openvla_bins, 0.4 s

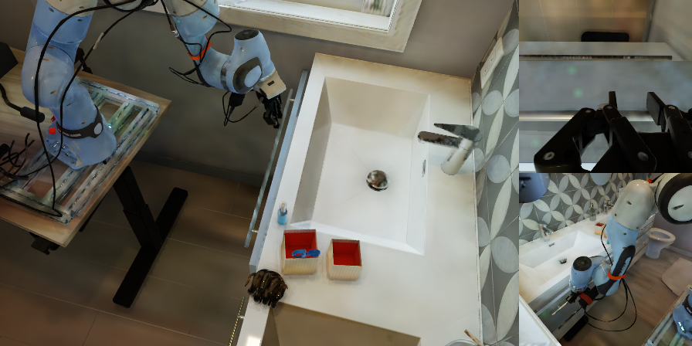R 61 -175 1399, 26 60 76, 25 -80 55, 42. Camera 930, 0 -57 -82

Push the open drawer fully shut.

141 130 124 128 131 127 121
